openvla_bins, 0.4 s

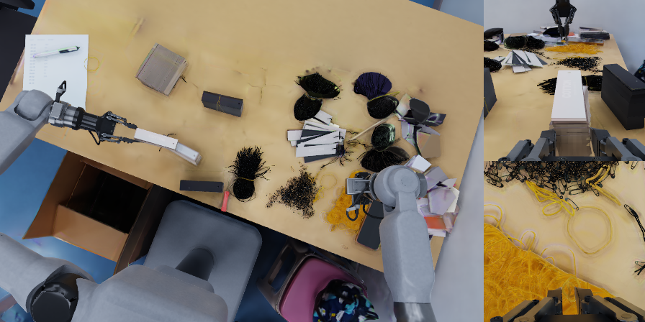R 342 89 1088, -4 11 99, -2 -99 11, 11. L -305 -74 1050, 93 27 26, -25 96 -10, 31. Camera 1137, 0 -10 -99

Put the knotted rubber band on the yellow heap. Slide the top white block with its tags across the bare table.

134 141 144 128 128 128 25 60 123 143 129 123 73 0
